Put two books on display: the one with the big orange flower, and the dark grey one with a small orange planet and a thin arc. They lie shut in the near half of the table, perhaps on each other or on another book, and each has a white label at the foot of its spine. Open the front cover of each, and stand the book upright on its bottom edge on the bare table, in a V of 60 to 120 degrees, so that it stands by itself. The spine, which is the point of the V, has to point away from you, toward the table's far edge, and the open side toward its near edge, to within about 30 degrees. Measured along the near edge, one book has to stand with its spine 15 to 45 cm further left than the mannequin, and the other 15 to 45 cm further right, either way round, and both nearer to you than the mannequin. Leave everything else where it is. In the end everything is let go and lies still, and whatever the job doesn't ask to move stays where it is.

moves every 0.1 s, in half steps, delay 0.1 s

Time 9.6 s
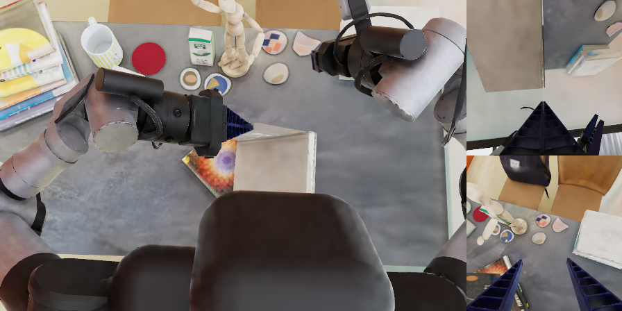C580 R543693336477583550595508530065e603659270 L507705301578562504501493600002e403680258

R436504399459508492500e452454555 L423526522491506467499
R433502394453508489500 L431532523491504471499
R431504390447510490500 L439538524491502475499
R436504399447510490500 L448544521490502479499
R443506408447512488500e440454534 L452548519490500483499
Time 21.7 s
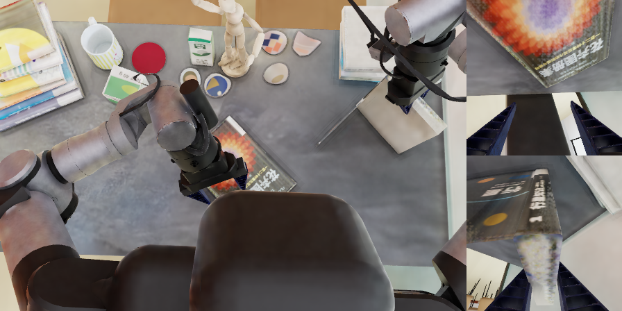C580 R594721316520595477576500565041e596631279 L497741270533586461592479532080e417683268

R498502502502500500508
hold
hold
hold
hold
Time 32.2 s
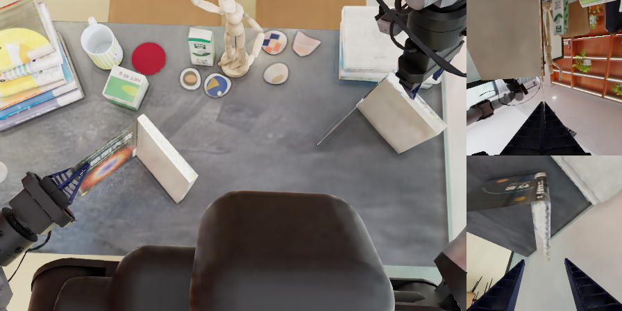C580 R591699320520595478576499565059e593620279 L430706283571505570430494571002e417687185

L467516474508492485499
L470516477507494487499
L472516479507494487499
L478514484507496489499
L481514486507496491499
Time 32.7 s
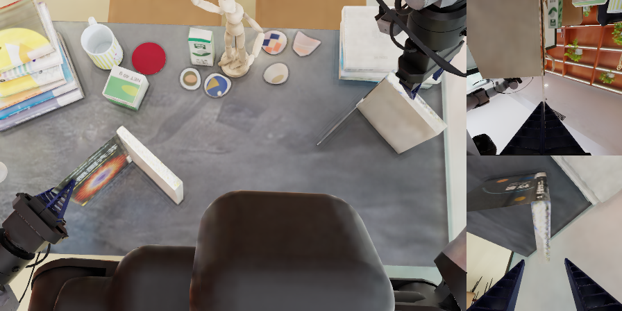C580 R591699320520595478576499565059e593620279 L422711276567492574426498567002e419689187

L485510488507498493499
L489508493507500495499e483498512
L494502497e483494506
hold
hold
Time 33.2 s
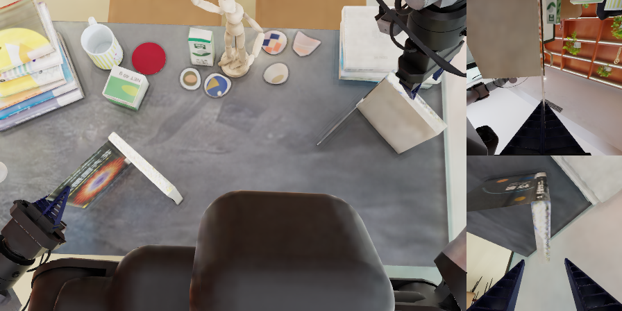C580 R591699320520595478576499565059e593620279 L420713273566486574425499566002e416690190

hold
L500498502500500498540
L500498502500500498540
L500502502500500500538
L500502500500500500519
L500502500500500500507
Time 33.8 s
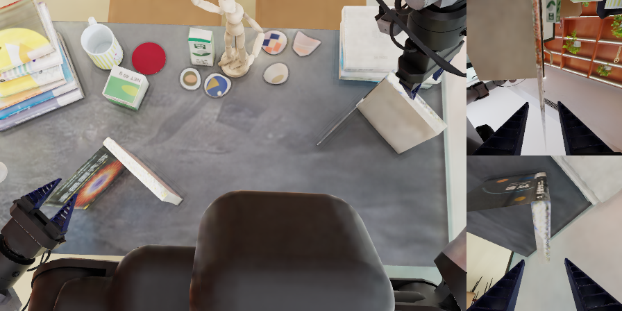C580 R591699320520595478576499565059e593620279 L420712273566485574425499566046e416690191

hold
hold
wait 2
L493500491
L484498480
L462488460
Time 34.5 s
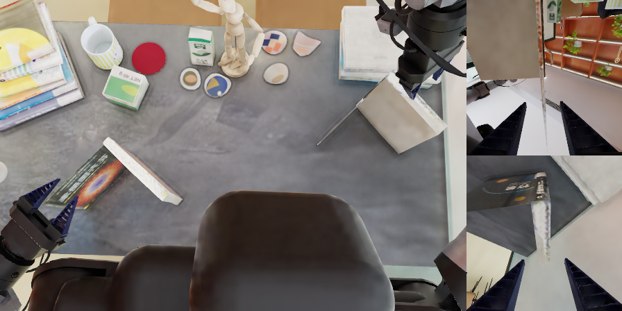C580 R591699320520595478576499565059e593620279 L419713272566485573426499567050e415690191

L444480442
L440468437e462456480
L444458442e463448474
L464468456
L480478476
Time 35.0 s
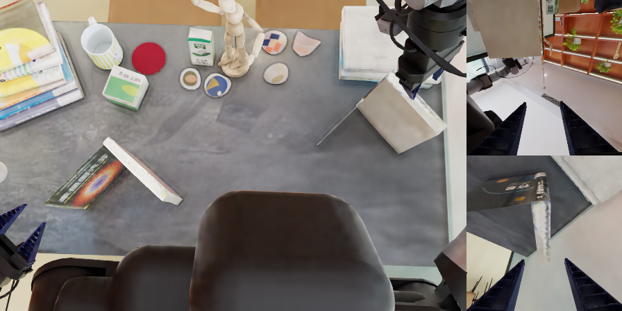C580 R591699320520595478576499565059e593620279 L407705259566484573425498567050e408682188

L491486489
L496494496
hold
hold
hold
